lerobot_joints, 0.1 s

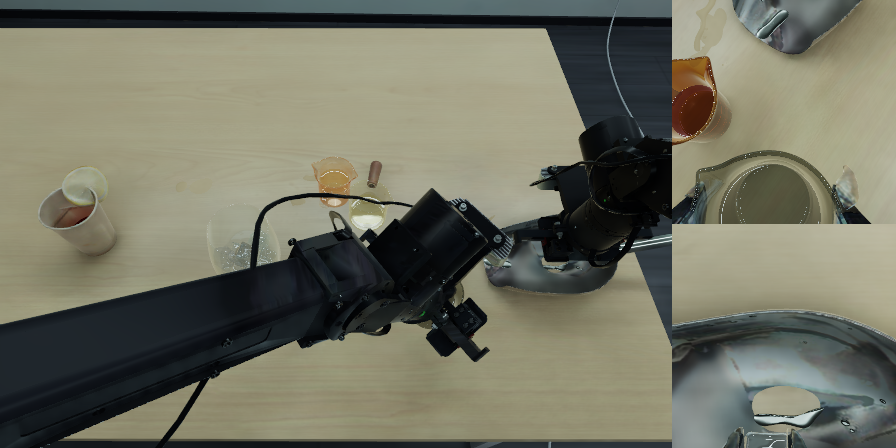R joints 0 106 72 -44 1 1, 373 -308 31, 16 -1 -99, -1 -100 1, 19. L joints -58 110 85 -28 -3 -1, 284 -112 111, 33 -47 -82, -81 -58 0, 58. Camera 75 11 600, 53 -1 -85, -1 -100 0
{"right_j1.pos": 0.2, "right_j2.pos": 106.2, "right_j3.pos": 71.6, "right_j4.pos": -44.3, "right_j5.pos": 0.6, "right_j6.pos": 0.6, "right_grip.pos": 21, "left_j1.pos": -57.6, "left_j2.pos": 110.4, "left_j3.pos": 85.1, "left_j4.pos": -27.9, "left_j5.pos": -2.6, "left_j6.pos": -0.5, "left_grip.pos": 66}

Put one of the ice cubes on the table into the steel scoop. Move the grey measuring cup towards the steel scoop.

{"right_j1.pos": 0.2, "right_j2.pos": 106.4, "right_j3.pos": 71.4, "right_j4.pos": -43.9, "right_j5.pos": 0.1, "right_j6.pos": 0.4, "right_grip.pos": 7, "left_j1.pos": -62.6, "left_j2.pos": 113.9, "left_j3.pos": 82.0, "left_j4.pos": -20.6, "left_j5.pos": -6.2, "left_j6.pos": -4.4, "left_grip.pos": 54}
